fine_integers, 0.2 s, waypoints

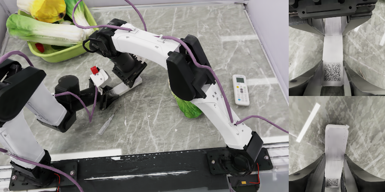R 316 29 37, 17 -33 -93, -80 -59 6, 36. L 278 88 25, 51 -81 -29, -85 -53 0, 35. Camera -130 9 715, 48 -4 -87, -8 -100 0
31592,2932,3737,25850,-12844,4422,3553,27771,8826,2516,18772,-10420,13946,3485

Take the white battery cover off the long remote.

31689,2612,4460,25845,-12856,4613,0,27612,8775,2229,18979,-10300,13850,2064
